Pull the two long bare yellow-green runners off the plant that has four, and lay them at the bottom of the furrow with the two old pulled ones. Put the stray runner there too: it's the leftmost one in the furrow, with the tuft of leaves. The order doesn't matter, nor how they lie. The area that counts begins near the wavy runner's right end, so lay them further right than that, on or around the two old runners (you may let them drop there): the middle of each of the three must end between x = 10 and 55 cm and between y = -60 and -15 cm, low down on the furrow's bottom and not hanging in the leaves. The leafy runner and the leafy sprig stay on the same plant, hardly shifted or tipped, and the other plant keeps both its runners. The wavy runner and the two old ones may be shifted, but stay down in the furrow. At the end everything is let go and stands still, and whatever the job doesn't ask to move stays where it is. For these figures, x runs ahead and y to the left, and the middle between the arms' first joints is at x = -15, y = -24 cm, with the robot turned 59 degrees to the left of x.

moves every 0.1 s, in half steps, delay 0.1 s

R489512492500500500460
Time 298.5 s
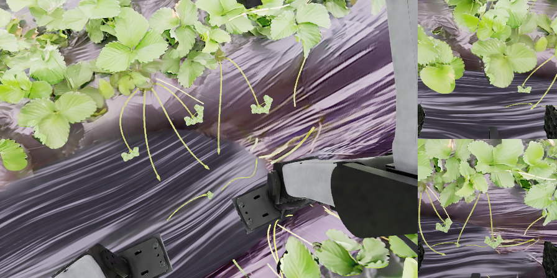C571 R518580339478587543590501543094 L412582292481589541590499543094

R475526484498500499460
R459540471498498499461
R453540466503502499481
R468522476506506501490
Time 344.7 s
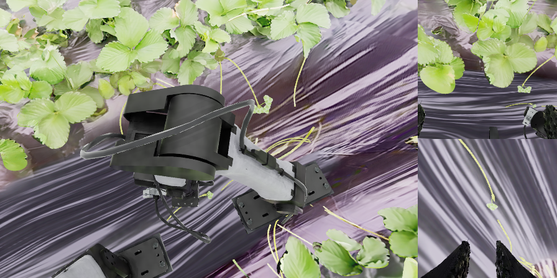C571 R483698279499600499496501600023 L412582292481589541590499543094

R475496496500498509500
R483496498
R491498500
R493498501
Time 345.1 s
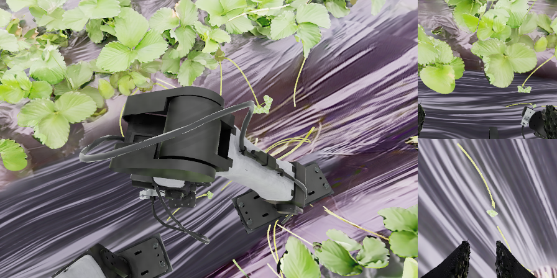C571 R480698278496600499495501600023 L412582292481589541590499543094

R496498500
hold
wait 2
R506516501503494499500
R512534502505488498500
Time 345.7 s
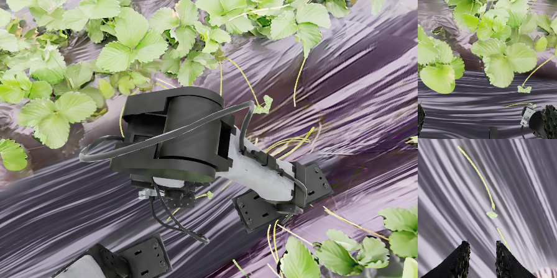C571 R479698278495600499495501600023 L412582292481589541590499543094

R522562505506482497500
R530582507510478494500
R519560510510482498500
R507558513512480502500
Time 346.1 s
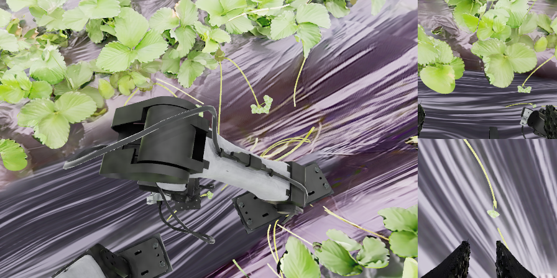C571 R485708277500600499486501599023 L412582292481589541590499543094

R500564516515478506500
R511576517516478504500
R522582519515478501500
R515582522515480501500
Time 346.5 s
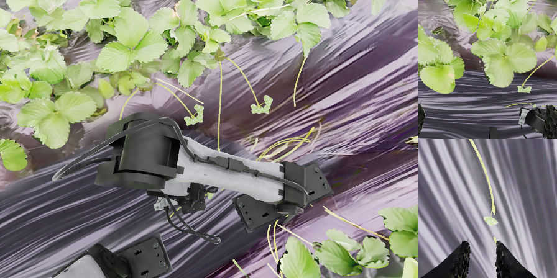C571 R486718277498600501478499598023 L412582292481589541590499543094

R507584522516480504500
R507586522516480504500
R511586522514482503500
R514572521513486500500
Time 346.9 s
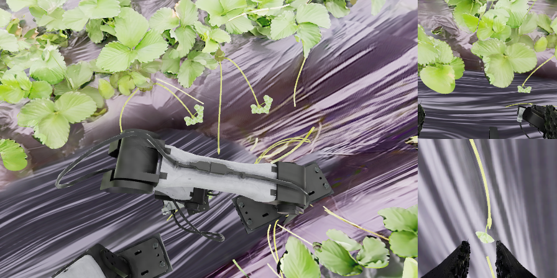C571 R487732279496600505469494595023 L412582292481589541590499543094

R512564520512488499500
R509554521512492499500
R512550520510494498500
R520542518509496496500
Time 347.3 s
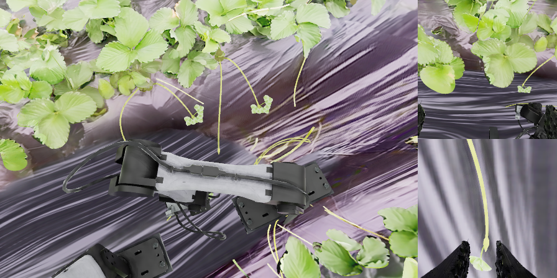C571 R486744280493600507463491593023 L412582292481589541590499543094

R521536516507498495500
R521530516507500495500
R521522516507500495500
R525518518507500495500
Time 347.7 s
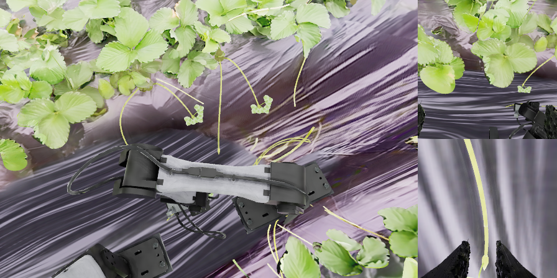C571 R486749280493600507462491592023 L412582292481589541590499543094

R525518518507502495500
R525516518507502495500
R525514516507502495500
R524514515507502495500
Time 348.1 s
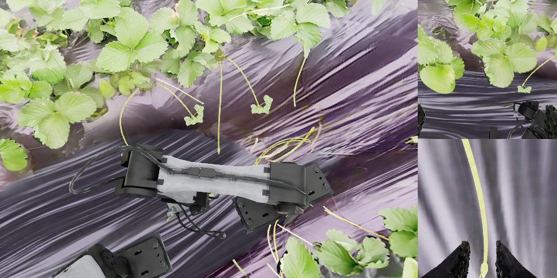C571 R486751280493599507461491592023 L412582292481589541590499543094

R524514515508502493500
R523514517508502493500
R525512516506502492500
R531510514506502492500
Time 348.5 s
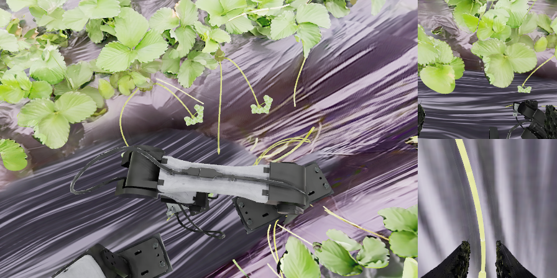C571 R484752280491599507462490592023 L412582292481589541590499543094

R535508514506502489500
R536506513506502489500
R534506513505502491500
R534506513505502491500
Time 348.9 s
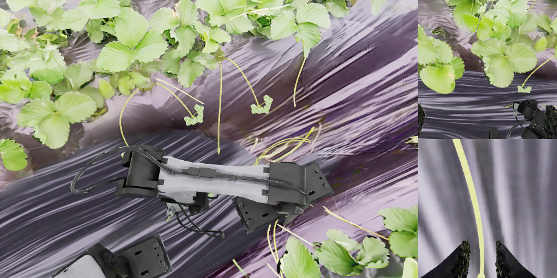C571 R485753281492599508462490592023 L412582292481589541590499543094

R530506512505502491500
R528504508506502492500
R528504508506502494500
R527504510506502494500
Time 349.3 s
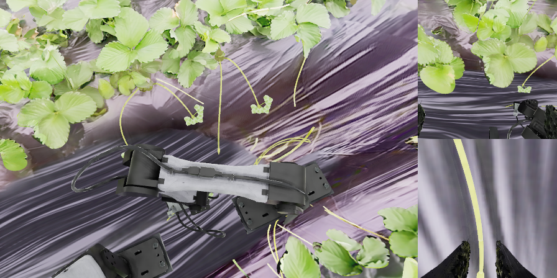C571 R485753281492599508461490592023 L412582292481589541590499543094

R527504510506502494500
R528504508505502491500
R528504508505502491500
R528504508506502494500
R527504510506502494500
R528504508505502491500
R527504510505502491500
R513502505505502491476
R498500499505502491476
R496500498503502495493
R496498498
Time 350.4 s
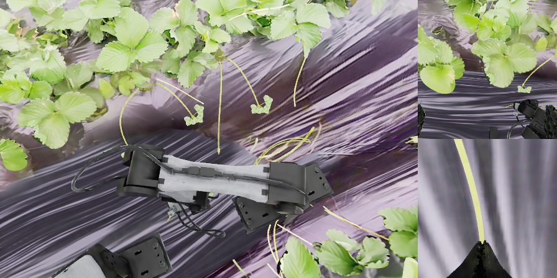C571 R486753282494599509461489591002 L412582292481589541590499543094

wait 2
R499482497500504496498
R500466496500506496498
R497436494499508497498
R489410492498510499498
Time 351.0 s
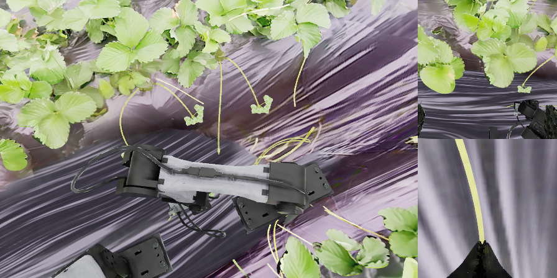C571 R488751281497600509462490592002 L412582292481589541590499543094

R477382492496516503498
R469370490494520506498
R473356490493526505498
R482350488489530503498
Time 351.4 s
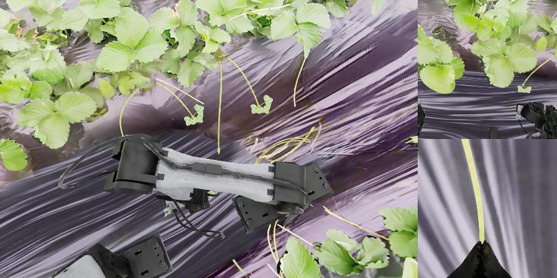C571 R486734282496599509467490594001 L412582292481589541590499543094

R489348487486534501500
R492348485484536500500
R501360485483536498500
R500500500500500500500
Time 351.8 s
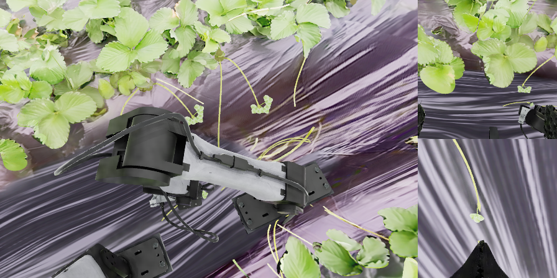C571 R481710282492599508480491598000 L412582292481589541590499543094

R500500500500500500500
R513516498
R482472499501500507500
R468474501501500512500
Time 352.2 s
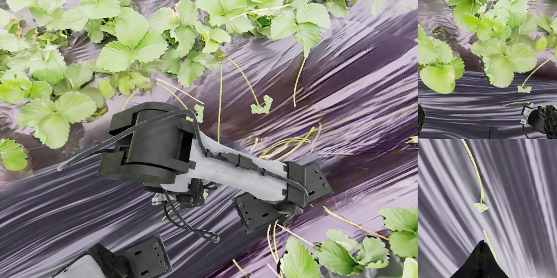C571 R484710281496600507482492598000 L412582292481589541590499543094

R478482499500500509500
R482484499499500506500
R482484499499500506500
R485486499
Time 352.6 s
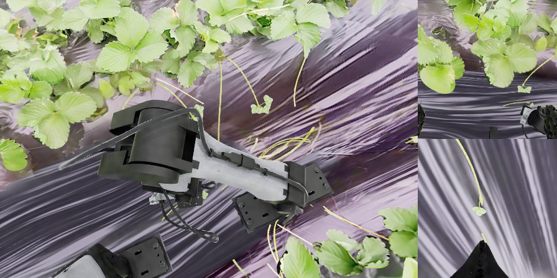C571 R482708282494600507482492598000 L412582292481589541590499543094

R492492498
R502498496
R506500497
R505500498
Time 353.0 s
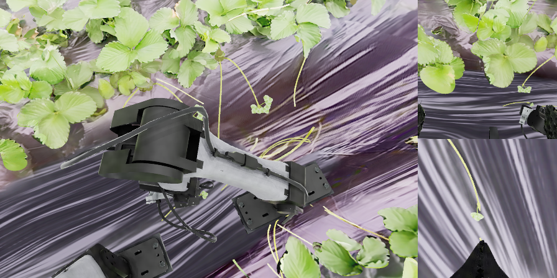C571 R480707282492599507483491598000 L412582292481589541590499543094

R502518496501494498524
R500534496503490499524
R503562495505482498516
R500584496507478499500
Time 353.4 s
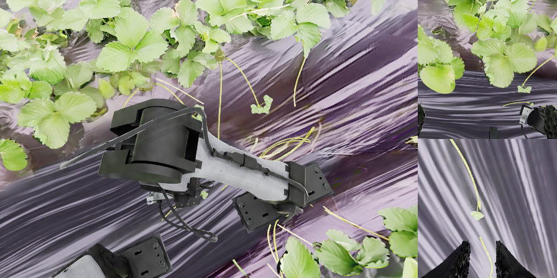C571 R482710282494600507480492598023 L412582292481589541590499543094

R491596495508476502500
R482596499508476506500
R479580505507480508500
R481570506507484508500
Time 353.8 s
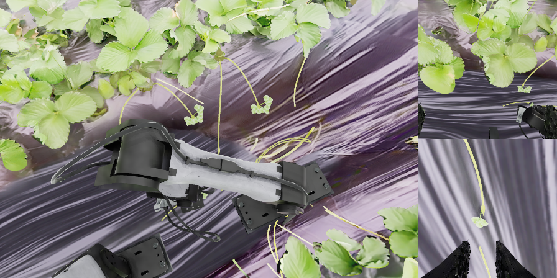C571 R482724280495600507470491595023 L412582292481589541590499543094

R485562508508488506500
R487558507506490506500
R494552506505492503500
R500538504505494503500
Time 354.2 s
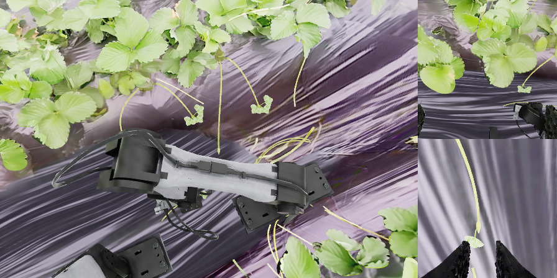C571 R480731281493599508467490594023 L412582292481589541590499543094

R503534504505496503500
R504532505505496503500
R504534505
R504536505
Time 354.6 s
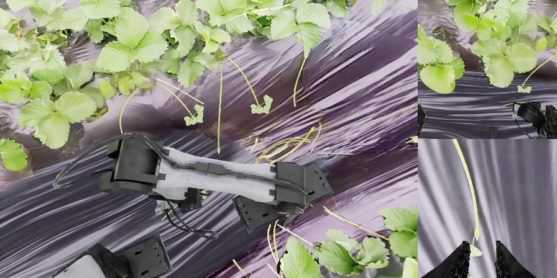C571 R480734281492599509465489593023 L412582292481589541590499543094

R504534505
R506534506
R507530504
R507524504
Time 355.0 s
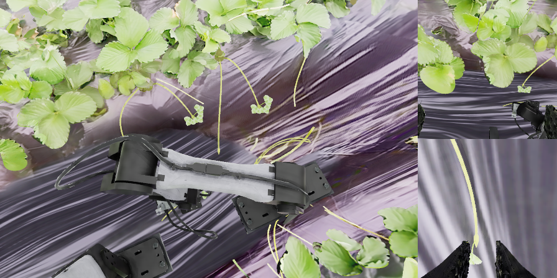C571 R479738281492599509465489593023 L412582292481589541590499543094

R510518503
R510516503
R510518503
R507518504
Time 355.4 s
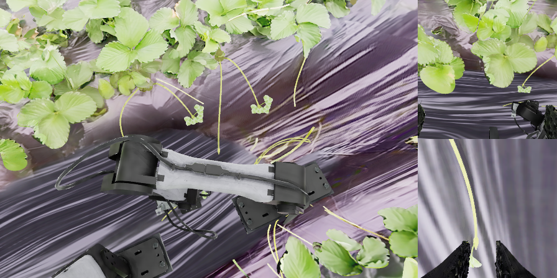C571 R479738281491599509465488593023 L412582292481589541590499543094

R507514504
R504506502
hold
hold
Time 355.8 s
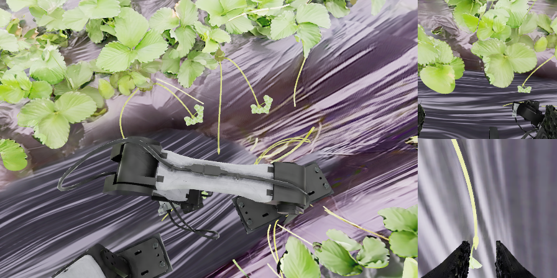C571 R480740282491599511464487593023 L412582292481589541590499543094

hold
hold
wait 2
R513512498498498495500
R520524497499496493500
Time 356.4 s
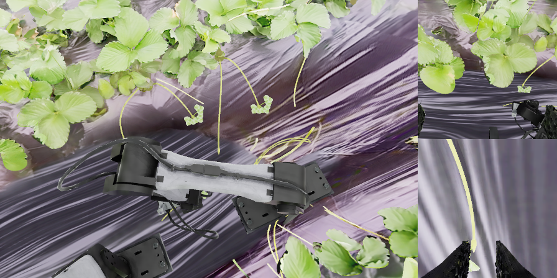C571 R480740282491599511464487592023 L412582292481589541590499543094

R526538498498496490500
R526540498498496490500
R521530500499498493500
R516524500499498493500
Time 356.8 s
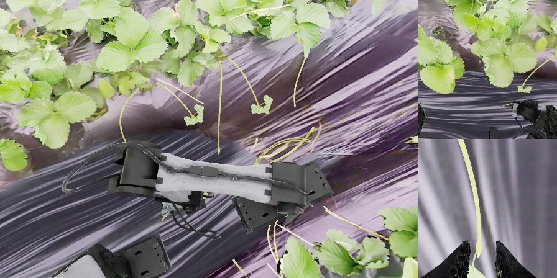C571 R482746282493599510462488592023 L412582292481589541590499543094

R513522500499500493500
R511520501
R512518502499500493500
R514516503499500493500
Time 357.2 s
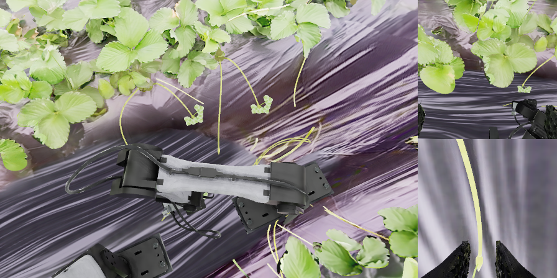C571 R482750282493599510461488591023 L412582292481589541590499543094

R517512502499500493500
R518510501499500493500
R515510501499500493500
R512512502498502495500
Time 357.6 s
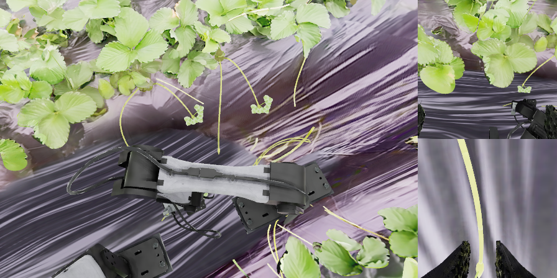C571 R482752282493599510461488591023 L412582292481589541590499543094

R512510502498502495500
R515508501499502493500
R520510501499502493500
R520510501499502493500
R520508501499502493500
R520510501499502493500
R520510501499502493500
R520510501499502493500
R520508501499502493500
R520508501499502493500
R520510501499502493500
R520510501499502493500
R520510501499502493500
R520508501499502493500
R520508501499502493500
R520510501499502493500
R512506499499502493476
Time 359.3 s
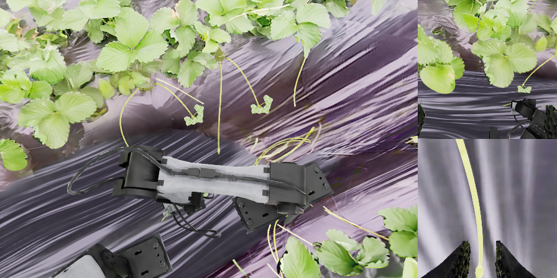C571 R482752282493599510460488591023 L412582292481589541590499543094

R504502500499502493476
R509504491494502490493
R511504492494502490500
R511504492493502492500
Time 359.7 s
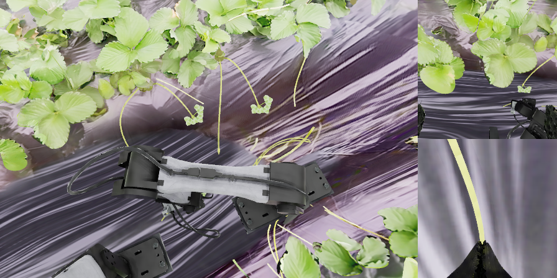C571 R481752283493599513460485591002 L412582292481589541590499543094

R511504492493502492500
R512488490493504492498
R513470489493504492498
R511442488492508494498
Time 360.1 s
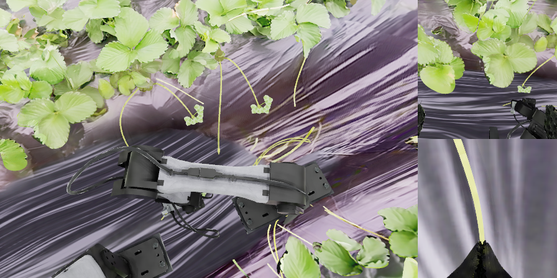C571 R481752283493599513460485591002 L412582292481589541590499543094

R506414485491510495498
R490384485489516499498
R477370483487522502498
R480358482485528503498
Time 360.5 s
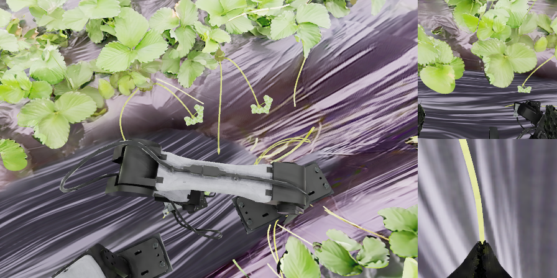C571 R484740283497599513463487592002 L412582292481589541590499543094

R492352482484532500498
R503350481480536499498
R509350480480540496498
R513360480480540496498
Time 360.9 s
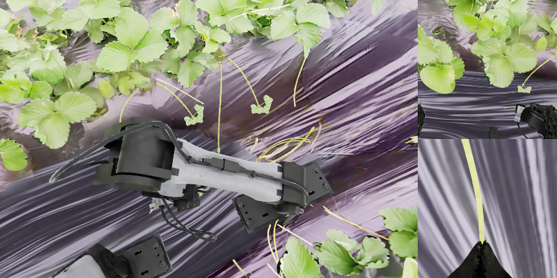C571 R479713281493599509476490597002 L412582292481589541590499543094

R518368483480540494498
R526388485481538492498
R534404484482534488498
R533440486483526489498
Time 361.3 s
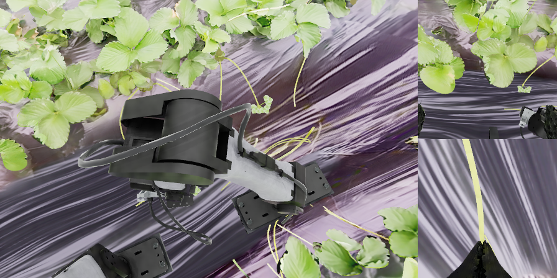C571 R477694280491599505491494599002 L412582292481589541590499543094

R535468485486518488498
R534486487488512489498
R527490487490510490498
R516488491491508495498
